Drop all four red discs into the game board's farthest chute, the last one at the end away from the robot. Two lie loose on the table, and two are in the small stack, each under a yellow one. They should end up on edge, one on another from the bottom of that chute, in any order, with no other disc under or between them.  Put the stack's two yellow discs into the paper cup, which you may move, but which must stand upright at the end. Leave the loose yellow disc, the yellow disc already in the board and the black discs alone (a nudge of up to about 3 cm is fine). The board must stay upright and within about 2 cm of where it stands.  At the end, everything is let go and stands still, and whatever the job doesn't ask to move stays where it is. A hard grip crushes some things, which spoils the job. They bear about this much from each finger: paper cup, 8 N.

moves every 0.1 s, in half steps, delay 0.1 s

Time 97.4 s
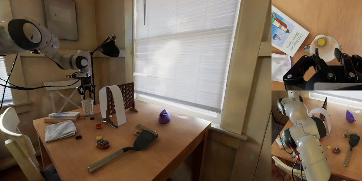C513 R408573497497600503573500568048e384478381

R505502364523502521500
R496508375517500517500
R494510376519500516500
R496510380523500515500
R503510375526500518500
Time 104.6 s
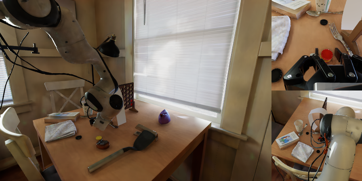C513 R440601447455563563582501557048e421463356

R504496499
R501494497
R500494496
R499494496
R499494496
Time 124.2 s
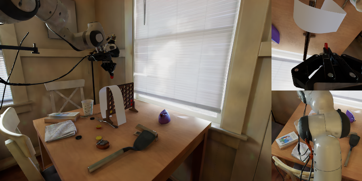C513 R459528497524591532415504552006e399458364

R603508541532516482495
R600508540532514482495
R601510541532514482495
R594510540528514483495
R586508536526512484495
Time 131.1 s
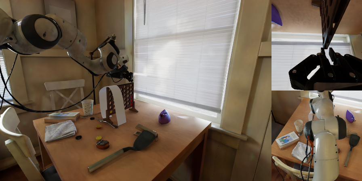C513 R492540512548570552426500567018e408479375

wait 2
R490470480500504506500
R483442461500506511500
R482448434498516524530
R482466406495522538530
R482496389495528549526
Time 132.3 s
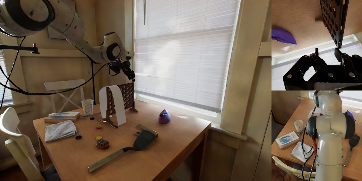C513 R495537492534584542448479583048e410465365

R466528397499528556500
R467526399499528556500
R465524400499528554500
R464524403499528554500
R459524406499528556500
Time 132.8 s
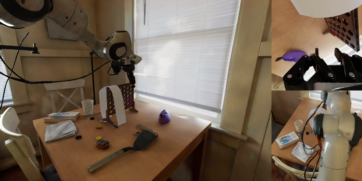C513 R496544475514592537475467591048e414460359

R456524410501528555500
R453526415501528555500
R450526416501528555500
R444528423501528555500
R441528426501528555500
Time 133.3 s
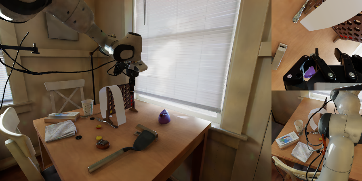C513 R494551459492593536504464593048e418458353

R434530431503528554500
R429532435502530552500
R418536441502530552500
R411538445502530552500
R401538458502528551500
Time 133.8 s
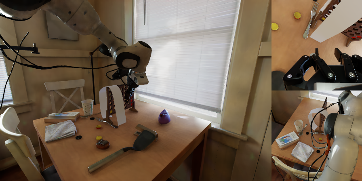C513 R487562447472588539533470590048e421457348

R398538466503526548500
R405528475503522542500
R405528484503520537500
R403528491502518535500
R398532495504518535500
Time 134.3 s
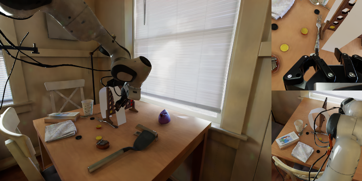C513 R474573442457579544552482583048e423457347

R418524496503514526500
R420528498503516526500
R422534501503518526500
R415542502504520528500
R432534502504516522500
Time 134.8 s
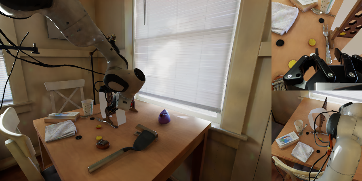C513 R460580441449571548562492578048e423458347

R436538505503514520500
R443536508504514518500
R444536510504512518500
R452530509506510515500
R462528512506506511500
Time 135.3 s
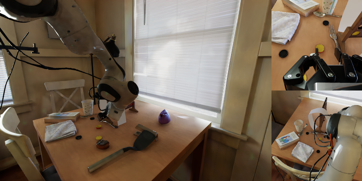C513 R449589441445566552569501572048e424460348

R471522515507504506500
R478518515508504504500
R480514516507504502500
R482512515507502502500
R484510514507502502500
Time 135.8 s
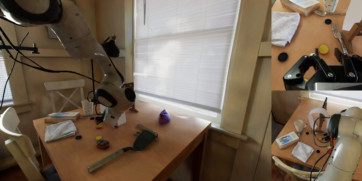C513 R446595441444564553571503571048e426463350

R485510516507502502500
R485510518509502501500
R487506518509500501500
R489502517507500502500
R491498516507502502500
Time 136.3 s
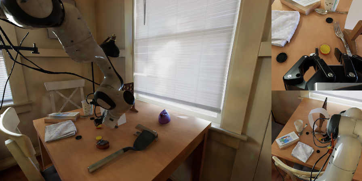C513 R444598442444564553571503571048e426464351

R494494517507502502500
R493492515507502502500
R493492515506500500500
R494494513506500500500
R496496508
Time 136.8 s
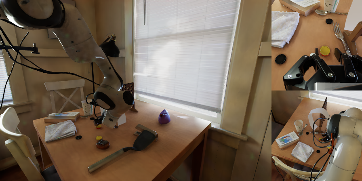C513 R443597443444563554571503571048e427465351

hold
hold
hold
hold
hold
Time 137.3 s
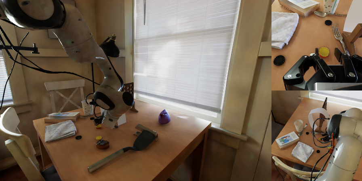C513 R443597444444562555571501570048e427465351

hold
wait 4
R493508505
R488512509
R485518510
R485520512
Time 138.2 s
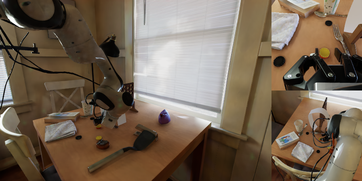C513 R442598444444562555571502570048e427465351

R487520511
R489520511
R493520511
R495518510
R499514509
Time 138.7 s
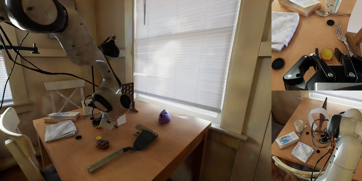C513 R440600445444562555571502570048e428467352

R501510508
R501508508
R501506508
R500504506
R501504504
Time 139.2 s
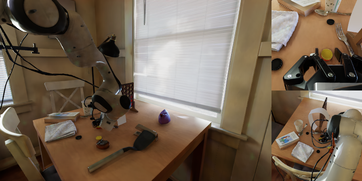C513 R440602446444562555571502570048e428468353

hold
hold
R503500497
hold
hold
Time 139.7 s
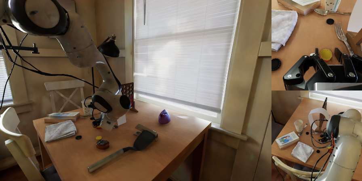C513 R440602447444562555571501570048e428468353

hold
hold
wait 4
R499498498500500500460
R497498499501500502460
R497498499501500502460
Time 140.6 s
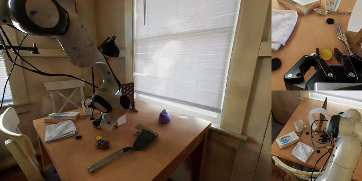C513 R440602446444562555571501570040e428468353

R497498499500500500466
R497498499500500500469
R497498499500500500469
R497498499500500500469
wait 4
R493470503497500499490
R487442505497500497490
R458424524486500486490
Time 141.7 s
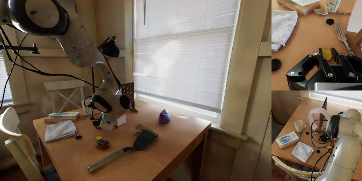C513 R440601447444562555571501570031e426467354

R431414538475500479490
R414426545468500471490
R410440544465500468490
R418454537467502468490
R452474514476502477490
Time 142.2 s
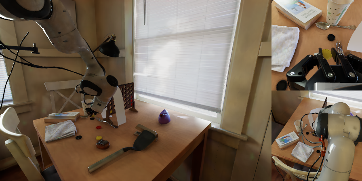C513 R426588457452574547570501571031e413457355

R464478513476502477490
R470480516474504476490
R463476527472504472490
R469478526479504478490
R464470541481504477490
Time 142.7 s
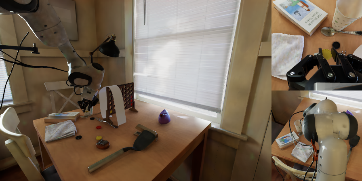C513 R416583462462586534570503571031e401453358

R469468548479504473490
R470466558477504472490
R467464572474502471490
R468462580472502472490
R479468587472502472490
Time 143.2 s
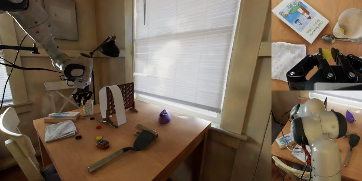C513 R406576470476595522571502571031e391452361

R501478596474502471490
R517492598478502474490
R529500594480504475490
R532508586483504478490
R530512570487502483490
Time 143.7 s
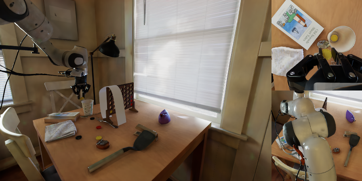C513 R403568483488599508571503571031e385459369

R527516562490502485490
R527520554493502486490
R524520549493502486490
R520520544493502488490
R519518540493502488490
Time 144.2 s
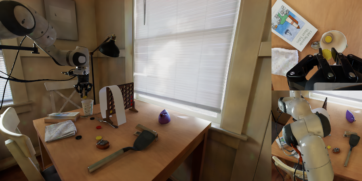C513 R404568490493600502571503571031e384468376

R520518537495502487490
R520516537495502487490
R521516533496502489490
R519516527497502491490
R518516521497502491490
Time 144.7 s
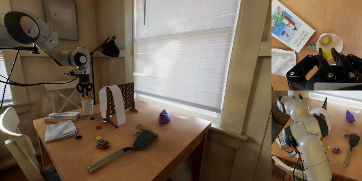C513 R405569494496600500571503571031e384474380

R519514516499502492490
R518512515499504492490
R517512511499504492490
R517512511499502492490
R514512508500502494490
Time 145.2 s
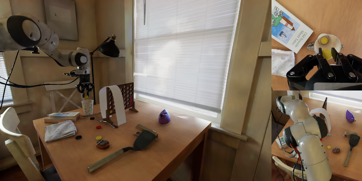C513 R406569496498600499571502570031e384477381

R509508507
R506504504
hold
hold
R501496497
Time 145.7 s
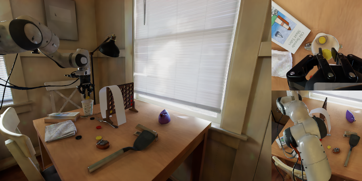C513 R407571497500600499572501570031e384479382

hold
R500498496
R499500496
R499500496
R497500497
R497498497
R497498497
R497524497
R497544497
R497552497
R499558503
R498554507
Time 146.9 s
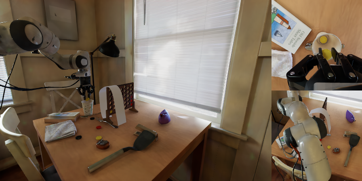C513 R407575495500600497572502570031e384480382

R499546509
R499538509
R500532511
R500528511
R498526511
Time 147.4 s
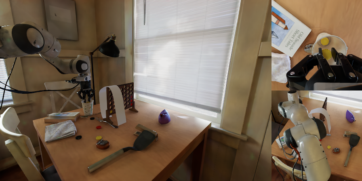C513 R408582495500600497572502570031e384483384

R498526511
R498528511
R500522511
R500516511
R500512511
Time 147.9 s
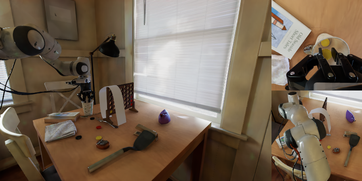C513 R407585495500600497572502570031e384484384

R498508511
R498508511
R498508507
R498506505501500502514
R498504501501500502505
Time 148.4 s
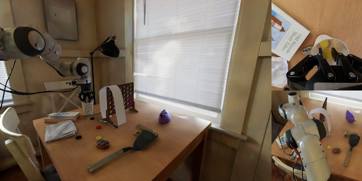C513 R408586496500600498572501570031e385485384

R498500501501500502505
hold
hold
hold
hold
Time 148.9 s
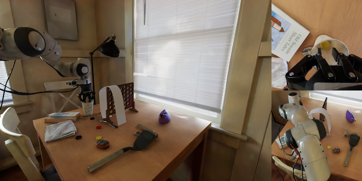C513 R407586496500600499572501569036e385485384

hold
hold
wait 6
R500474500
R500450500
R500426500
